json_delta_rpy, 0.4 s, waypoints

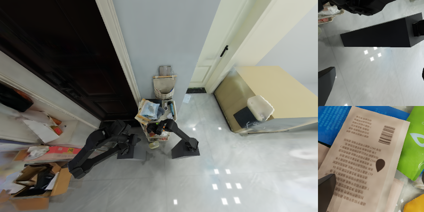R 262 50 54, 57 21 -80, 33 -94 -2, 86. L 36 158 452, 8 -61 -79, -28 -78 57, 86. Camera -107 -1 1094, 53 -2 -85, -4 -100 0

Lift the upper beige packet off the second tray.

{"right": {"position": {"x": 4.6, "y": 0.1, "z": -11.9}, "rotation": {"roll": -1.5, "pitch": 0.0, "yaw": 0.0}}, "left": {"rotation": {"roll": 0.1, "pitch": 0.0, "yaw": 0.0}}}
